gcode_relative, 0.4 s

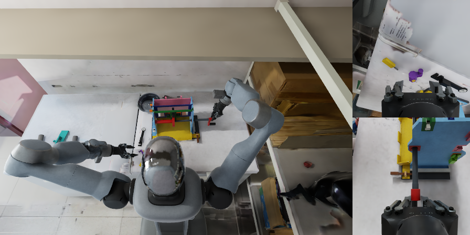R 498 -267 173, -4 26 -97, 100 5 -2, 22. L 318 238 55, 28 -67 -69, 87 48 -11, 61. Camera -174 -43 1177, 56 1 -83, 1 -100 -1

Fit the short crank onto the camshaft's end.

T1 G91 G1 X-0.8 Y0.2 Z0.9 A0.2 B-2.8 C-0.5 S0.0
T2 G91 G1 X0.0 Y0.0 Z0.0 A0.0 B0.0 C0.0 S61.7
